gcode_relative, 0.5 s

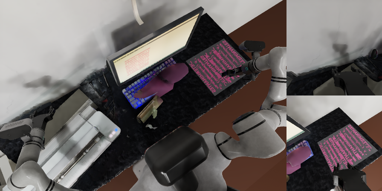R 195 -532 95, 26 0 -97, -50 -85 -14, 40. L 512 330 170, 78 -20 -60, -27 -96 -3, 64. Camera 127 49 934, 25 -17 -95, -55 -83 0

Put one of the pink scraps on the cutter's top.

T1 G91 G1 X-10.6 Y-43.0 Z-64.2 A0.7 B13.3 C-15.0 S29.9
